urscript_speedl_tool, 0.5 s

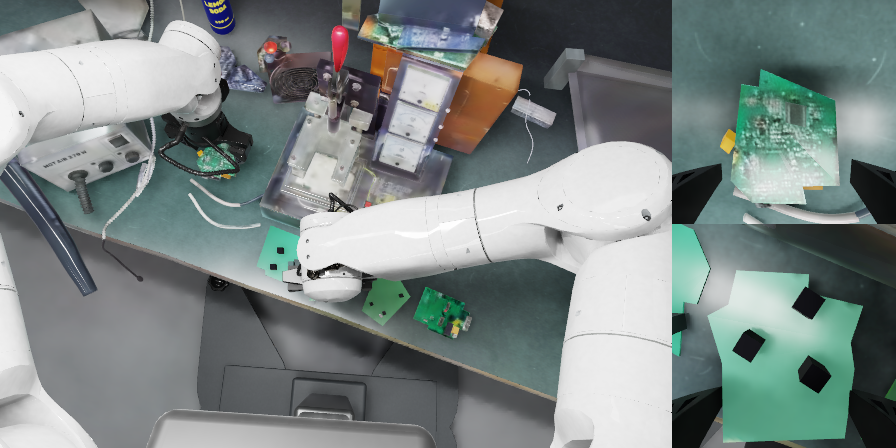R -11 851 139, -2 100 3, 100 2 3, 73. L -219 819 383, -5 100 0, 95 5 -31, 89. Camera 884, 0 96 29, 100 0 0

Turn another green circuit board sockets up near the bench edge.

speedl(in_tool([0.000, 0.001, 0.012, 0.00, 0.00, 0.00]), a=5) # right
rq_move(84) # right
speedl(in_tool([-0.001, 0.001, 0.022, -0.01, 0.01, 0.03]), a=5) # left
rq_move(0) # left
